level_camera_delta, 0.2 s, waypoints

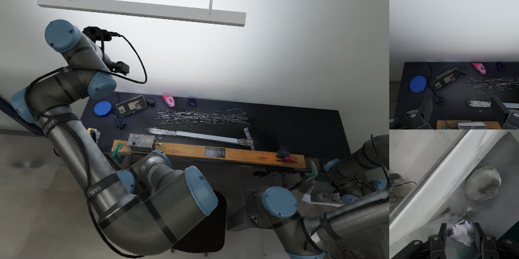R 820 1178 245, 1 99 10, -59 -8 80, 43. L -299 601 584, 5 87 49, 100 -1 -8, 88. Camera 1028, 1 87 49, 100 -2 0

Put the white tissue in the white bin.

R499506500500500500460
